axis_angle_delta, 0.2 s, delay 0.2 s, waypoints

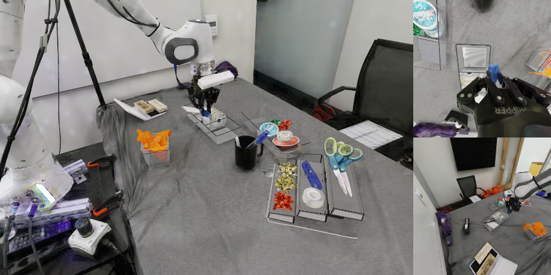R 605 72 135, 1 0 -100, -100 -6 -1, 23. Camera 246 -732 618, 33 75 -57, 89 -44 -7

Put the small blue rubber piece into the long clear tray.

position: 4.3 -2.7 -6.0; rotation: 0.42 0.60 0.69 1.2; gripper: 0.0
